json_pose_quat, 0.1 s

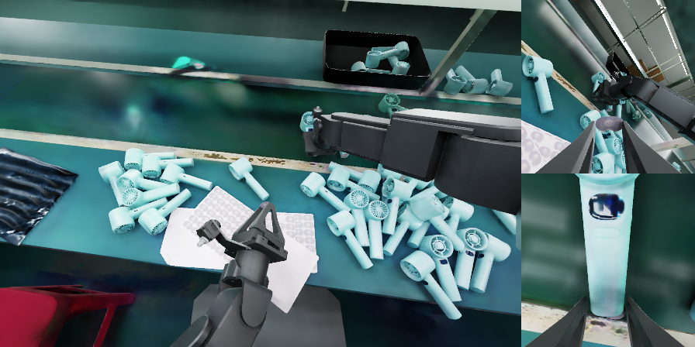R 651 -148 21, 20 2 -98, 9 -100 0, 38. L 377 17 214, 96 -23 -17, -1 -61 79, 27. Base. Camera 217 26 636, 50 0 -87, 0 -100 0
{"right": {"position": [0.651, -0.148, 0.021], "rotation": [0.006, -0.994, -0.046, -0.101], "gripper": 0.038}, "left": {"position": [0.377, 0.017, 0.214], "rotation": [0.358, 0.719, 0.261, 0.535], "gripper": 0.027}, "base": [0.000, 0.000, 0.000]}

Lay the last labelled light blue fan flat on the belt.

{"right": {"gripper": 0.032}, "left": {"gripper": 0.024}}
